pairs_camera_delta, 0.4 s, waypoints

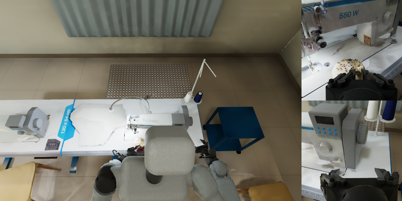R 334 307 1273, -24 -31 92, 96 -23 17, 89. L -85 367 1348, 54 -30 79, 78 54 -32, 16. Camera 1414, 2 -53 -85

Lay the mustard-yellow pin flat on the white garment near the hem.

L: position x=+1 y=+0 z=+4 rotation rx=+0.0 ry=-0.2 rz=-0.2 grip=-1
